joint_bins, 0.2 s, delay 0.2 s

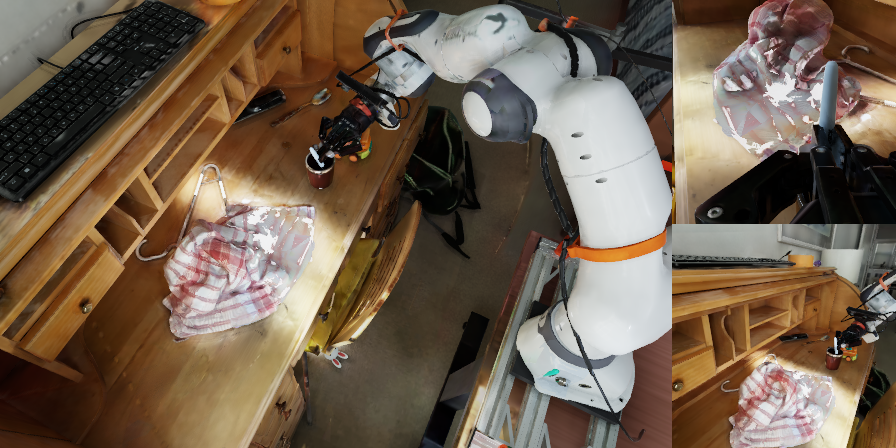R joints -31 53 -8 -84 69 87 40, 627 -163 291, 28 91 -31, 95 -30 -3, 11. Camera 276 424 1113, 24 -46 -86, -88 -47 0

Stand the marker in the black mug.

128 128 128 128 128 128 128 0
